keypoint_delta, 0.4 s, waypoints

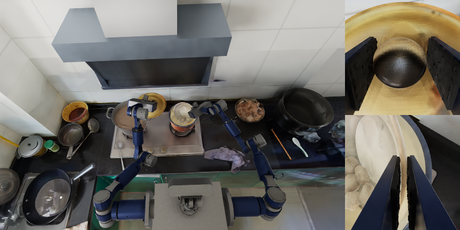R 125 1124 765, -28 77 57, 84 -9 54, 5. L -176 966 724, 18 68 71, 97 0 -25, 42. Camera 1338, -2 84 54, 100 3 0

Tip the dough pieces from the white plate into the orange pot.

R497495500498485516485479515 L500500500459500510541500490
